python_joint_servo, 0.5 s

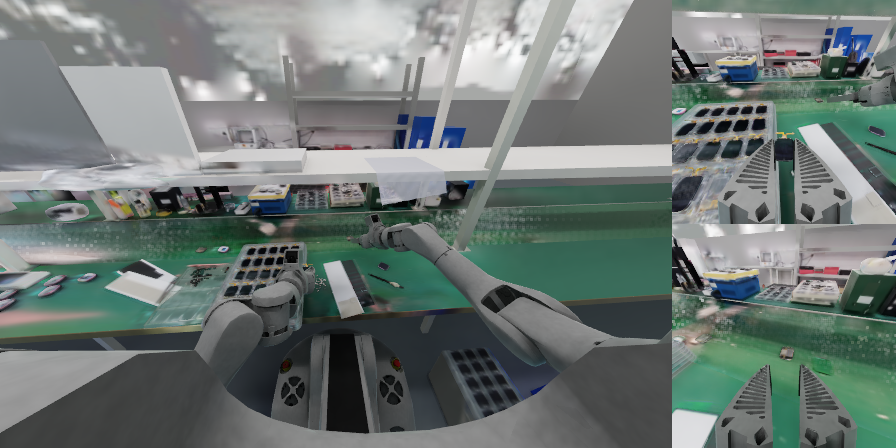R joints -54 -24 -31 -84 38 -45 -5, 502 -87 58, 76 31 -58, 37 -93 -1, 51. L joints 103 14 16 -145 -35 60 43, 253 131 107, 84 -2 -53, -2 -100 1, 33. Base. Camera -239 23 594, 86 -1 -52, -1 -100 -1
right.servo_j([-0.947, -0.412, -0.533, -1.465, 0.656, -0.782, -0.084])
right.gripper.move(0.051)
left.servo_j([1.799, 0.239, 0.280, -2.532, -0.605, 1.052, 0.751])
left.gripper.move(0.033)
base.move(0.000, 0.000, 0.000)

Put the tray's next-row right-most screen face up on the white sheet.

right.servo_j([-1.047, -0.635, -0.519, -1.602, 0.668, -0.702, 0.149])
right.gripper.move(0.052)
left.servo_j([1.651, 0.203, 0.416, -2.361, -0.563, 1.021, 0.746])
left.gripper.move(0.027)
